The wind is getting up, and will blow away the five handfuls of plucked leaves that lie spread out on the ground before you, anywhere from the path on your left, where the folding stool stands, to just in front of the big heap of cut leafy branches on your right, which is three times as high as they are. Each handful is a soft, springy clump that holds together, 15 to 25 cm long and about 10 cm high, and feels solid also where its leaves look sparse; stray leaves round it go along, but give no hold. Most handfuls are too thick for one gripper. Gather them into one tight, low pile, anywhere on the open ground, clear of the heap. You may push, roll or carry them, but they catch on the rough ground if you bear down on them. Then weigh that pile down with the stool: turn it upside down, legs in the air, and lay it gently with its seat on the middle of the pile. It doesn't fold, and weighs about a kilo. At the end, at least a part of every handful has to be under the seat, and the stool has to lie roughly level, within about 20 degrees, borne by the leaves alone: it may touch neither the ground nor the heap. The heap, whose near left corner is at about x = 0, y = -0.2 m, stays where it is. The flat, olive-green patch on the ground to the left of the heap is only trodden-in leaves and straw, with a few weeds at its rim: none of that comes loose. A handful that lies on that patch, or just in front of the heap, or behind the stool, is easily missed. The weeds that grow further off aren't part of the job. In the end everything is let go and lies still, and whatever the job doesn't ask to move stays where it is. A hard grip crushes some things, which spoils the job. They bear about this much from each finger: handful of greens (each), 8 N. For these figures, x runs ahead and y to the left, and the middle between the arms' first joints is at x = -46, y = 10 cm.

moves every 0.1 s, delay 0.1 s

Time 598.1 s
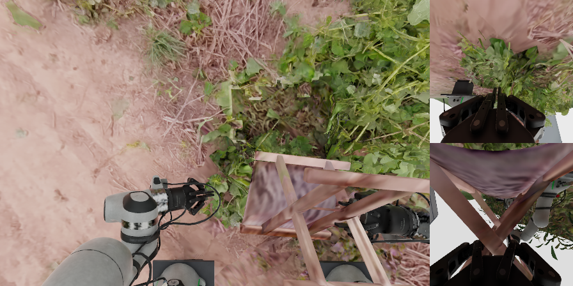C588 R575660208402485513486507401053e625564152 L494724210582556503496500600007e452573172

R499502500
R499502500 L499498500
R499502501 L499497500
L499497500
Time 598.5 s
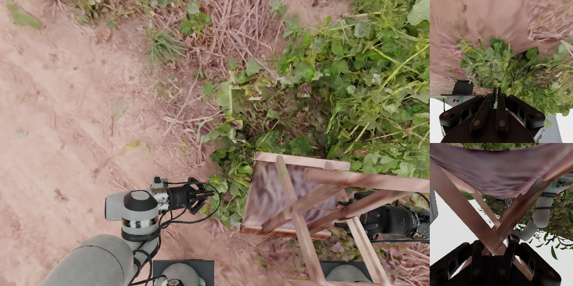C588 R575660208402485513486506401053e625564152 L494725210583556503497500600007e452574173

L499497500
L499497500
L499497500
L499497500
L499497500
L509505503
L518512507
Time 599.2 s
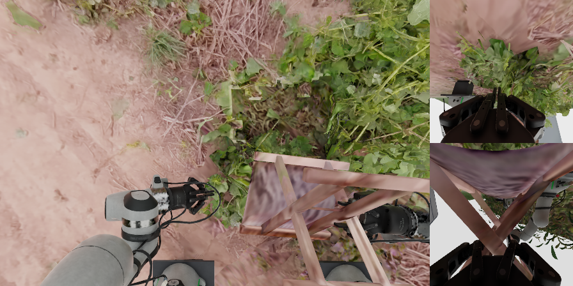C588 R575660208402485513486506401053e625564153 L494725211583556503496500600007e452574173

L527520509
L534528509
L535531509
L533532510498502499500
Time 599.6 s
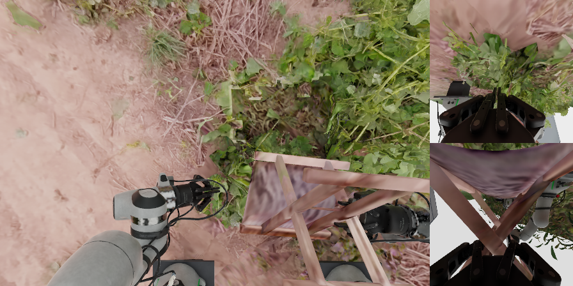C588 R575660208402485513486507401053e625564153 L500727213582557505495498600007e454575175

L529527511498502498500
L525522512
L522516512
L522512512
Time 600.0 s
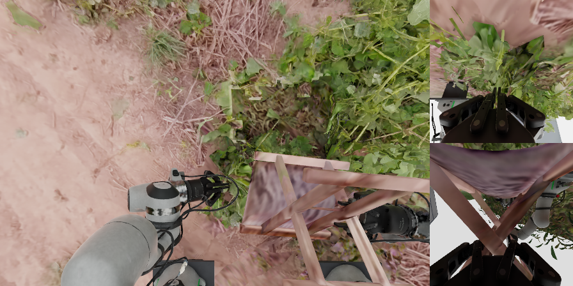C588 R575660208402485513486507401053e625564153 L508731217583556504496499600007e456580181

L523508512
L524505513
L525503513
L525502513
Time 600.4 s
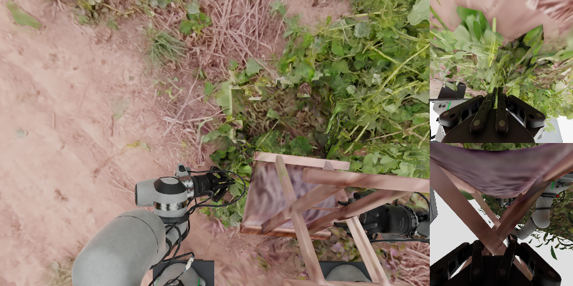C588 R575660208402485513486507401053e625564153 L514731220583555504497498600007e458581183

L525502513
L527501513497500501500
L530502512497500501500
L533503510497501501500
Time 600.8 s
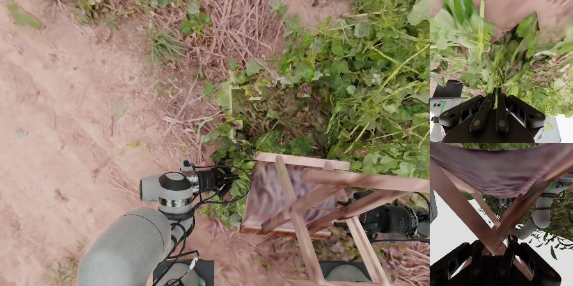C588 R575660208402485513486507401053e625564153 L518729225584555505496497600007e459581183

L534505508496501502500
L535507506496502501500
L535509504496502501500
L535511502495502501500
